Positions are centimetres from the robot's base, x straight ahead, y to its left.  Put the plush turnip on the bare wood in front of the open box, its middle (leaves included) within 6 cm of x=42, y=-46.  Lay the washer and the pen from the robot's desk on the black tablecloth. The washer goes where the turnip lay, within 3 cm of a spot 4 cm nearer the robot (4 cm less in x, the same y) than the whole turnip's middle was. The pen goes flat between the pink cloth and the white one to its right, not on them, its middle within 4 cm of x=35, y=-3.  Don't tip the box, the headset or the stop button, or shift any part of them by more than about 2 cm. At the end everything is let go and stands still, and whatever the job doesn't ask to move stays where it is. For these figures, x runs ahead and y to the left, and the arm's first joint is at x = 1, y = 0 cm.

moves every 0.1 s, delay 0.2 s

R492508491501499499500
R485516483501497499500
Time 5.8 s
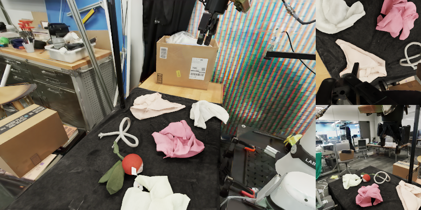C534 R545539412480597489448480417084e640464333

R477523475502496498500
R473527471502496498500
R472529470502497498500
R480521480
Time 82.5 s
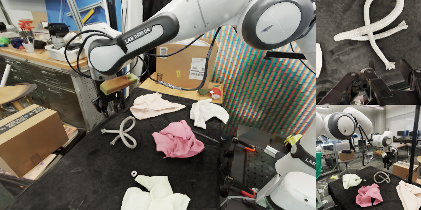C534 R451607383503600496442499419040e561512355

R487528507500481497500
R491519505501488497500
R493514505501490498500
R495510504501491497500
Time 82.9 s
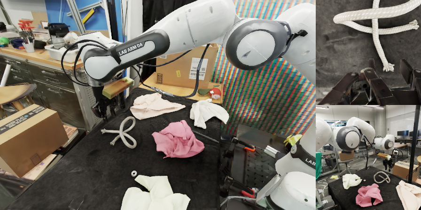C534 R448616385505600496459498409040e557523356

R496508503501492497500
R496508502501493498500
R496509502502493498500
R497509501502493498500
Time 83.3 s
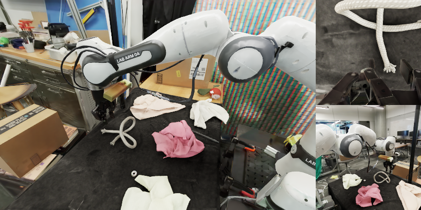C534 R446619386506600496466498406040e555531357

R498508500502493497500
R498507500502494498500
R498505499502496498500
R499502499502497498500e497524495
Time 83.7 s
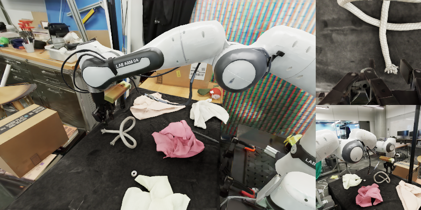C534 R446622387507600496472498404040e554538357

R500499498502498498500
R500498498502499498500
R500498497502499498500e498507495
R501498497502499498500e499503496
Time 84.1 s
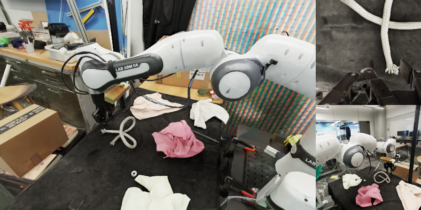C534 R445623387507600496473498404040e554544356

R500498496e499500496
R500498496
Re500495501
R501500502e501493502
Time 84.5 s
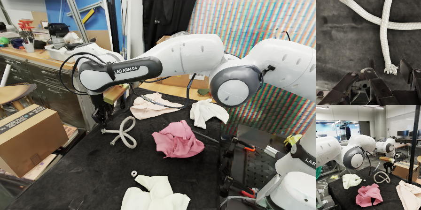C534 R445622386509600498475500403040e553546355

R501501503e501492503
R501501502e501490503
Re501490502
Re501490502
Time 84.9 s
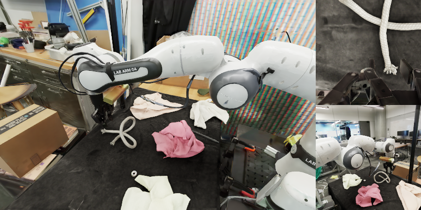C534 R445622386509600498474500403040e553547355

Re501490502
R499506499500495501500
R498513497500491501500
R497521495500486502495
R495526493501483504495e500472497
R496524493501486503500e500474497
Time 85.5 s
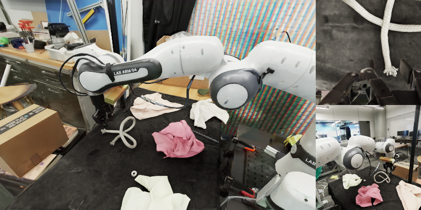C534 R445625386508600498481500402039e553547355

R500517492501489501500e500477497
R501511494501493500500
R500509496501495500500
R499505497502497501469e500490499
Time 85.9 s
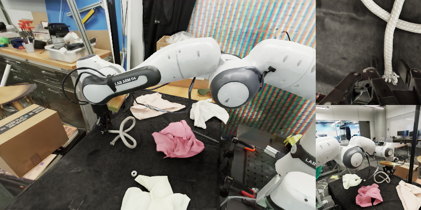C534 R444634385506600498492499400035e553546354

R498503498502498501469e500490499
R498502498502499501473
R500501500501499501483
R500502500502499500492
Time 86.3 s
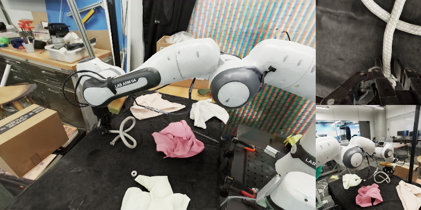C534 R444634384506600498494499400012e553546354

R500502500502499500493
R501502499501499500493
R502502499
R503502499
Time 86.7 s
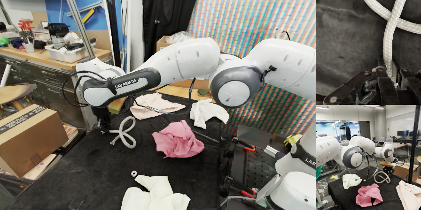C534 R444634385505600500495500400012e553545354

R503502499
R503502499
R502501495500497499490
R500500492500494499490
